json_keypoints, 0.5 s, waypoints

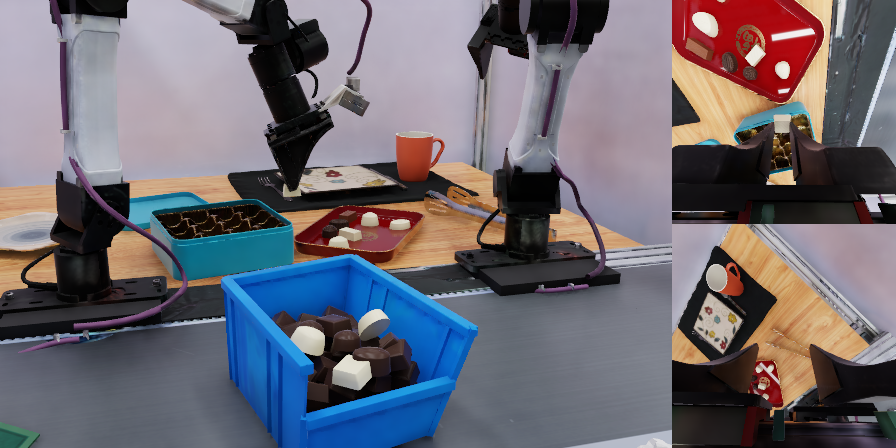R 266 -401 258, 56 -37 -74, -71 -67 -21, 84. L 154 5 118, -7 -37 -93, -99 13 2, 24. Camera -860 203 354, 93 -24 -29, -25 -97 0
{"right": {"points": [198.4, -356.6, 346.5, 303.3, -365.5, 268.7, 229.2, -435.7, 246.8]}, "left": {"points": [162.5, 50.1, 229.1, 132.5, 8.1, 118.6, 176.2, 2.5, 117.6]}}

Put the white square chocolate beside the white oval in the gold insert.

{"right": {"points": [198.3, -356.5, 346.4, 303.3, -365.5, 268.8, 229.2, -435.7, 246.9]}, "left": {"points": [146.6, 144.5, 216.9, 136.8, 99.3, 105.0, 169.5, 104.7, 104.8]}}
